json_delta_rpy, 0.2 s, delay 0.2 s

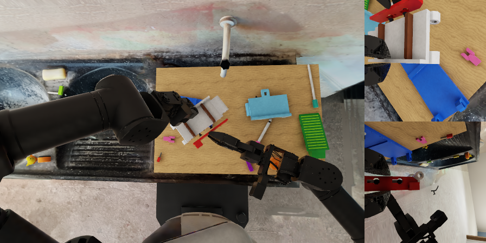R 323 -37 163, 39 92 2, 12 -8 99, 28. L 413 23 172, 19 -33 -93, 80 60 -5, 6. Camera 281 -5 890, 12 9 -99, 1 -100 -9

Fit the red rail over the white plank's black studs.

{"right": {"position": {"x": 1.2, "y": 1.0, "z": 0.0}, "grip": 0.00}, "left": {"grip": 0.00}}
